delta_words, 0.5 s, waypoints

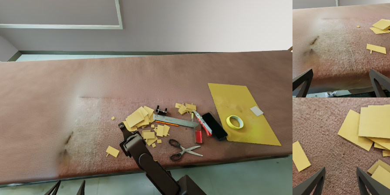R -77 605 125, -26 91 32, 80 1 61, 55. L -308 582 -53, 0 35 94, 100 3 -1, 99. Camera 658, 1 84 55, 100 -1 0

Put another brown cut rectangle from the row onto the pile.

R right 122 down 3 away 40 tipaway 1 cw 35 open 1 L right 0
